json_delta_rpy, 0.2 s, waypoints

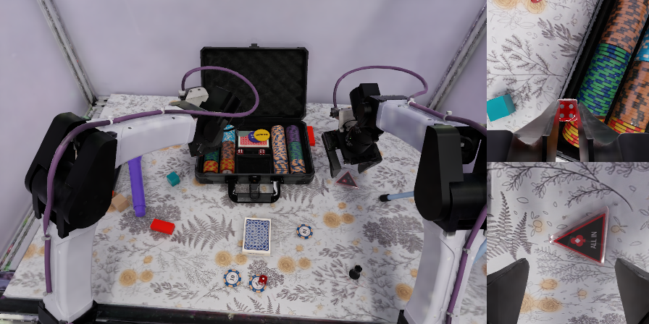R 436 -252 56, 31 9 -95, 28 -96 0, 76. L 452 140 99, 66 34 -67, 44 -90 -3, 17. Camera -112 -12 712, 65 4 -76, 7 -100 0

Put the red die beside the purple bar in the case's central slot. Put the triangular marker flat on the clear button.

{"right": {"position": {"x": 9.2, "y": 0.8, "z": 10.0}, "rotation": {"roll": 0.6, "pitch": -1.6, "yaw": 0.0}}, "left": {"position": {"x": 21.4, "y": -48.8, "z": 3.8}, "rotation": {"roll": 0.1, "pitch": -1.6, "yaw": -8.4}, "grip": 0.00}}
